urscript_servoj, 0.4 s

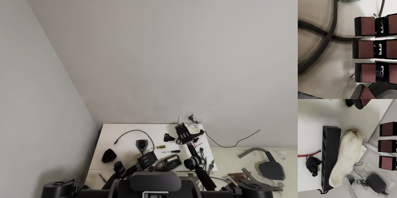R joints 118 -82 -123 -63 -141 14 137, 621 -274 147, 41 72 -57, 89 -45 7, 66, tips -26 91 162, -18 158 184, -23 181 160, -21 200 131. L joints 67 92 119 43 46 45 143, 380 -1 21, -32 -81 -50, -95 29 13, 6, tips -18 -100 155, -32 -101 124, -40 -122 102, -39 -140 77. Camera -51 12 1410, 68 2 -73, 1 -100 -2
servoj([2.0541, -1.4320, -2.1415, -1.0978, -2.4687, 0.2470, 2.3962]) # right
rq_move(112) # right
set_thumb([-0.026, 0.091, 0.162]) # right
set_index([-0.018, 0.158, 0.184]) # right
set_middle([-0.023, 0.181, 0.160]) # right
set_ring([-0.021, 0.200, 0.131]) # right
servoj([1.1607, 1.6092, 2.0779, 0.7534, 0.8056, 0.7848, 2.4961]) # left
rq_move(243) # left
set_thumb([-0.018, -0.100, 0.155]) # left
set_index([-0.032, -0.101, 0.124]) # left
set_middle([-0.040, -0.122, 0.102]) # left
set_ring([-0.039, -0.140, 0.077]) # left

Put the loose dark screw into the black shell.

rq_move(113) # right
set_thumb([-0.027, 0.091, 0.162]) # right
set_middle([-0.022, 0.182, 0.160]) # right
set_ring([-0.020, 0.201, 0.132]) # right
servoj([1.0919, 1.6122, 2.1233, 0.7061, 0.8354, 0.8074, 2.4389]) # left
rq_move(255) # left
set_thumb([-0.016, -0.101, 0.154]) # left
set_index([-0.021, -0.089, 0.113]) # left
set_middle([-0.030, -0.109, 0.090]) # left
set_ring([-0.027, -0.127, 0.065]) # left
